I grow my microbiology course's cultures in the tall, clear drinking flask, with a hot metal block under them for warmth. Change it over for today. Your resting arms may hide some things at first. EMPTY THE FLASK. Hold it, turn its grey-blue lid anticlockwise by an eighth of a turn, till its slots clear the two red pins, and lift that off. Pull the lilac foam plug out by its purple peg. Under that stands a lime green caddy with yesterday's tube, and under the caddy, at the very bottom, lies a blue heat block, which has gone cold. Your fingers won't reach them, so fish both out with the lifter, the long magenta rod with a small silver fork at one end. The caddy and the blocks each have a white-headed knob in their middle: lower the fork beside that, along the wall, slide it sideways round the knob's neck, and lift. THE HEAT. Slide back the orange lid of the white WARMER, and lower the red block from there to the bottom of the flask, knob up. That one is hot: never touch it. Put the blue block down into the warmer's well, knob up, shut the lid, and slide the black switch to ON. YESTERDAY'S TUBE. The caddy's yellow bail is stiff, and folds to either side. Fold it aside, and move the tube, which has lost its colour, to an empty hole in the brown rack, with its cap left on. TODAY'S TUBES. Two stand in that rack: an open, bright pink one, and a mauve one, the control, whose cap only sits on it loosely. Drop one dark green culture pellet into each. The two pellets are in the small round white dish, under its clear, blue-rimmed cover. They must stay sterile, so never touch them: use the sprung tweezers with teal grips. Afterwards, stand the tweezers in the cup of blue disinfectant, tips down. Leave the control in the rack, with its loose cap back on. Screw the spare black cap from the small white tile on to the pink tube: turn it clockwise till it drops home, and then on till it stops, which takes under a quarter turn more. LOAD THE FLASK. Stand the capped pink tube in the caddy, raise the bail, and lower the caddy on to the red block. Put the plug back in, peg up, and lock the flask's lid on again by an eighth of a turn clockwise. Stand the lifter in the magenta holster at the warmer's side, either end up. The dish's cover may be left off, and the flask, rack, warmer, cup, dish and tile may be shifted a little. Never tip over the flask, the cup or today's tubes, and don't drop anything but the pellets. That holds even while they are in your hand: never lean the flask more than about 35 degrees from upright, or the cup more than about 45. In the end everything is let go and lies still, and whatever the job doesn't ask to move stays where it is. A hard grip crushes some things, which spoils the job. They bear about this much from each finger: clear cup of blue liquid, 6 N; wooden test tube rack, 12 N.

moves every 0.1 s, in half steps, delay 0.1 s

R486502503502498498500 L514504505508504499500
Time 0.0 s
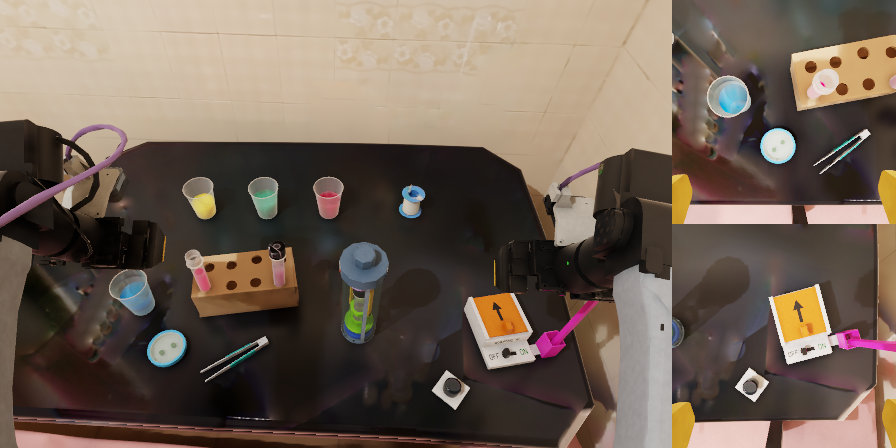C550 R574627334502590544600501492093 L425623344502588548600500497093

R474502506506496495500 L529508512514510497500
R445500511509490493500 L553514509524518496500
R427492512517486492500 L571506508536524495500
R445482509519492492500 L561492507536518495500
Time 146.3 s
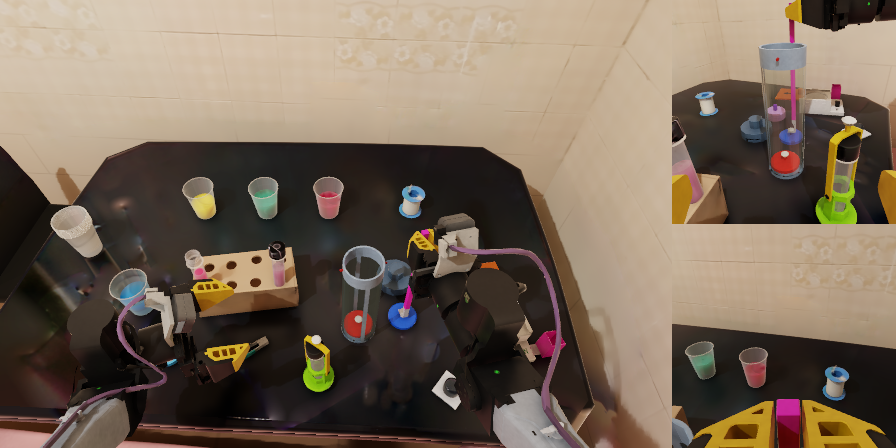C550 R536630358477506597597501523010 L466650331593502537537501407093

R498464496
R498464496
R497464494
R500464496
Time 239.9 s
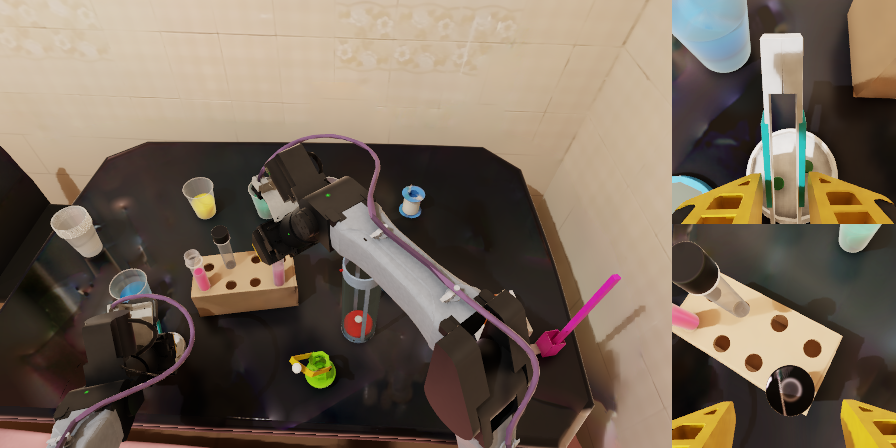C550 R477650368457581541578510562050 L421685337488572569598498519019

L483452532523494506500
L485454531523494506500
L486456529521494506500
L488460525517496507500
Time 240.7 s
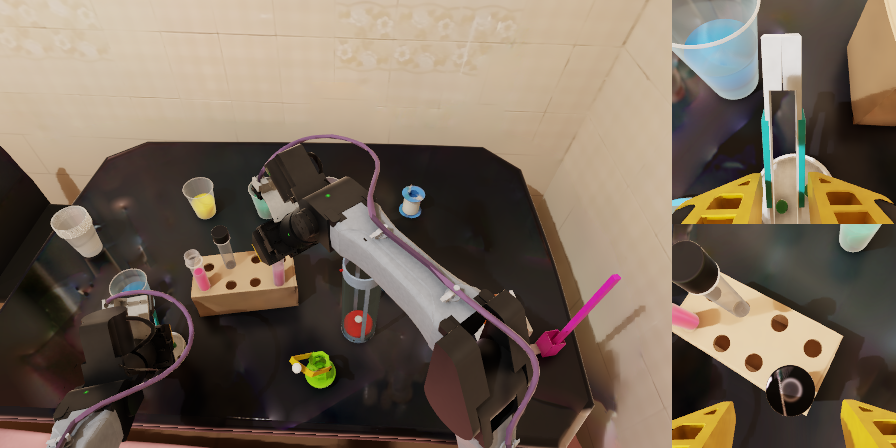C550 R477650368457581540578510562050 L419681341485565574598498521019

L498492504
hold
L502506498
L502506498
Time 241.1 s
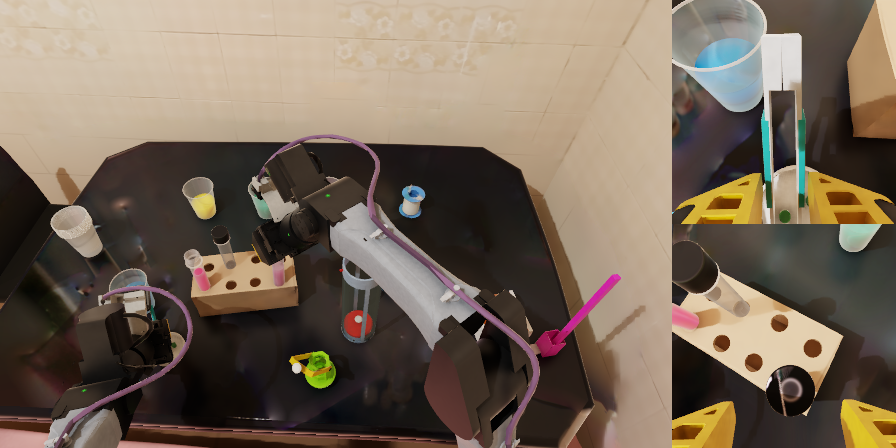C550 R477650368457581540578510562050 L419679342484564575598499521019

L502506498
L502506498
L502506498
L502506498
L502506498
L502506498
L502506498
L502504498
L502504498
L502504498
R497500506 L498502504502500500500
R491500515500500502500 L495502512
R489516515498500502500 L494504519504498500500
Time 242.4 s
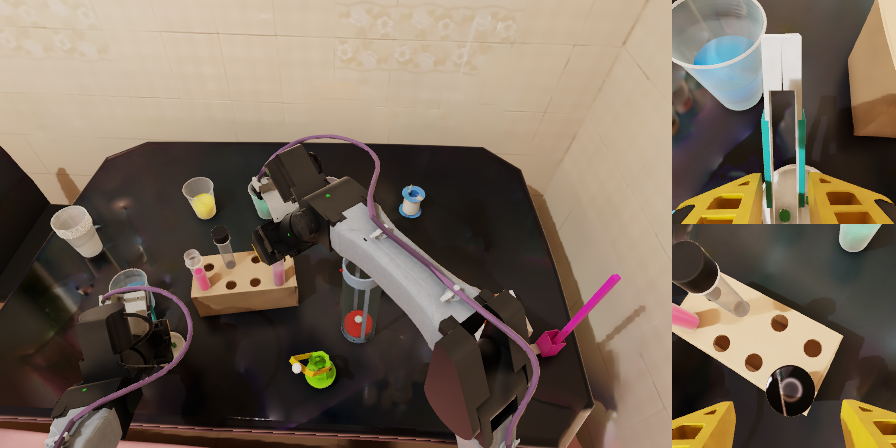C550 R477650368457581540578510562050 L419680342485565574598499521019

R487532515494500501500 L490498525508498501500
R485538513492500499500 L490494527510498501500
R485538513492500499500 L490492527512498503500
R485522511 L492496521508498501500
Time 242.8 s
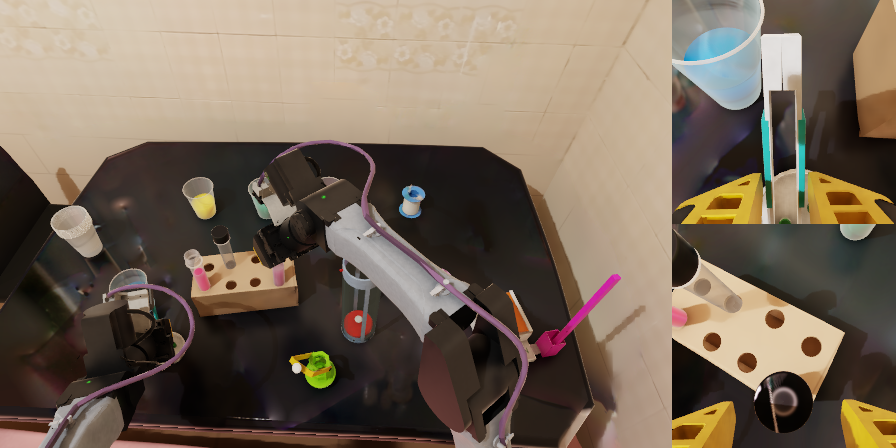C550 R477657369460584537579511561050 L418682344485566574598499521019

R487502509 L491500517
R489488507503498506500 L493504511502498500500
R489484507503498506500 L495508508
R489486507503498506500 L494504505
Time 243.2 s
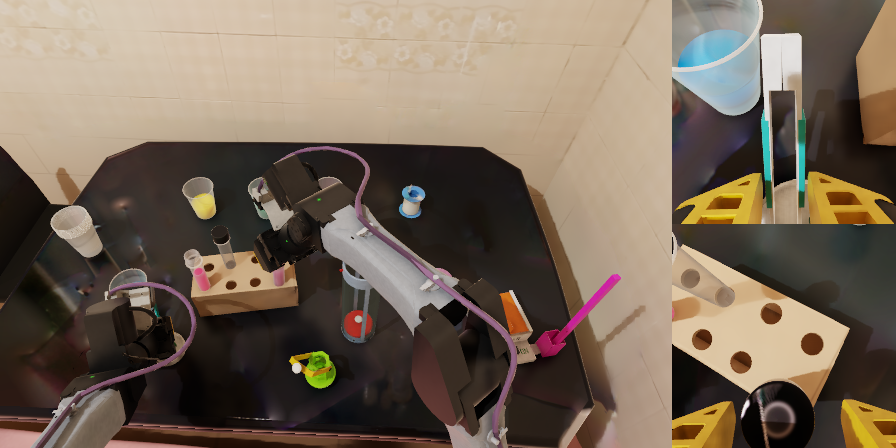C550 R476659370460585536579511560050 L418684345485567573598499521019

R489486507503498506500 L495498506
R492494505502500504460 L494496505
R496502502500500502460 L496498502
R498506502500500500469 L496498502
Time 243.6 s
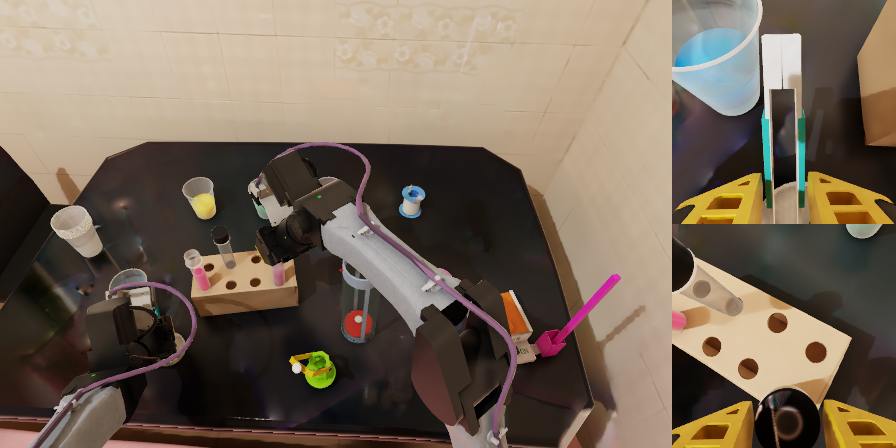C550 R475657370458583537578512561029 L418684346485566573598499521019

R500506500500500500472 L496498502
R500506500500500498472
R500504500500500498472
R500504500 L500504496
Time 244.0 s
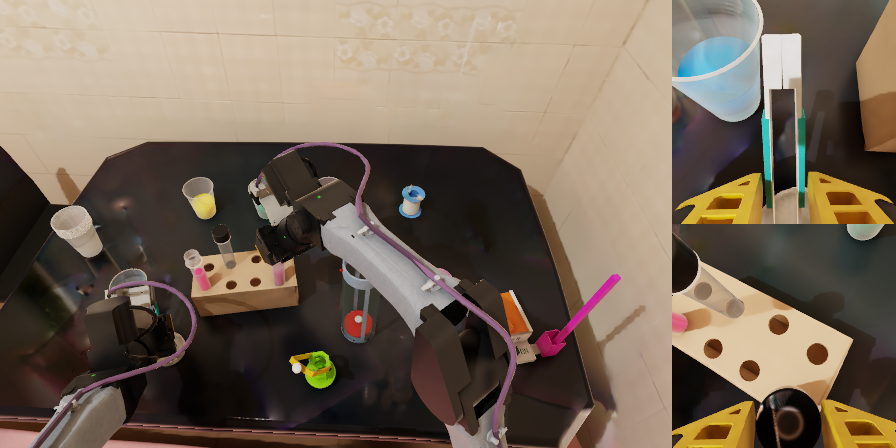C550 R475657371458583537578513561029 L418683346485565575598499521019

R502504500 L500506496
R506496495496500496490 L499508494496500498495
R511490489493500493490 L500508496496500498495
R513474491493498493490 L500506496
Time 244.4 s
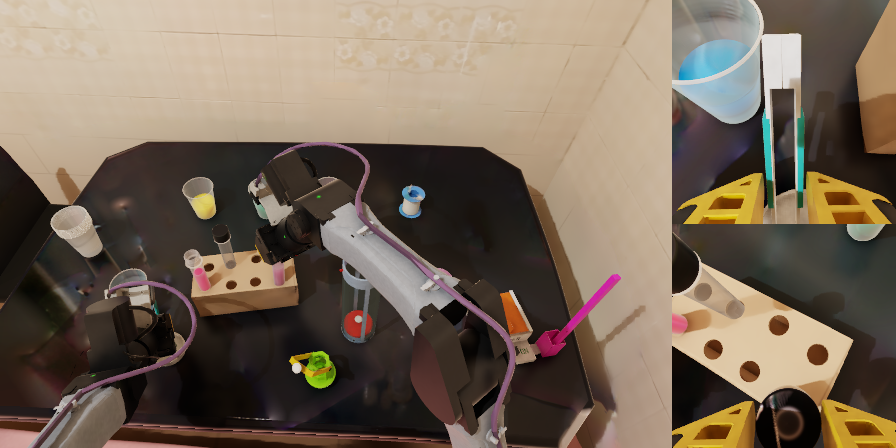C550 R475657371458583537578513561029 L418683346485565575598499521016

R515460491495498494490 L500506496
R515442493500496500490 L499498494500500500500
R515434491504494504490 L499488492502500502500
R524442472511486507490 L499476494508500501500
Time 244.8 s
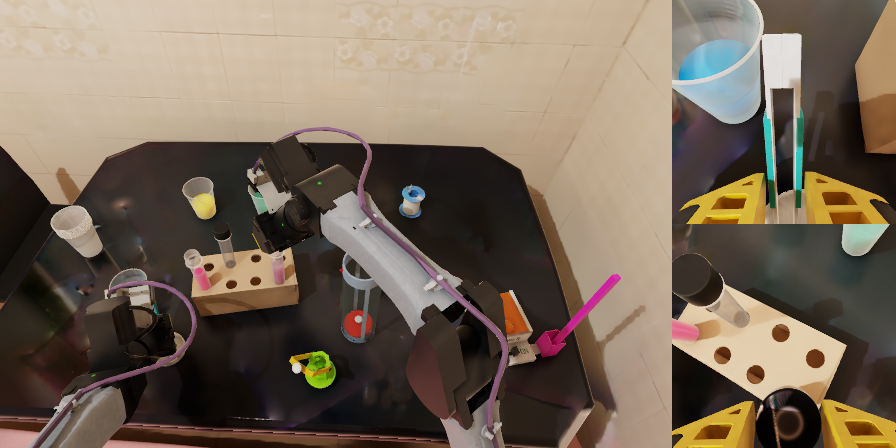C550 R475648373456581539578513561029 L418683346485564575598499521016

R532446453515478511490 L498464496512498503500
R544432434524474518490 L498466498512498503500
R543396436534472527490 L500474496508500501500
R528388453539474529490 L500484496
